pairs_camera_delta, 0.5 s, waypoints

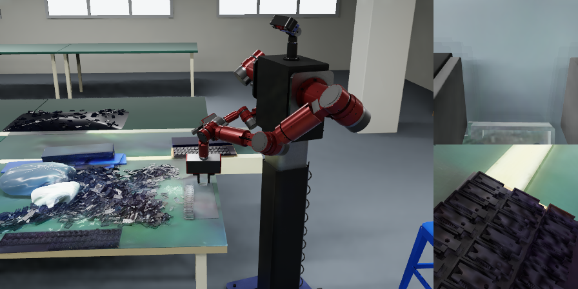R -97 -42 2332, -85 50 -17, -46 -55 69, 78. L -58 155 2009, -2 69 72, 100 -1 3, 34. Camera 855, 0 -94 -34

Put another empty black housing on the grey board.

L: position x=+0 y=-19 z=-11 rotation rx=+0.0 ry=+0.1 rz=-0.1 grip=-10
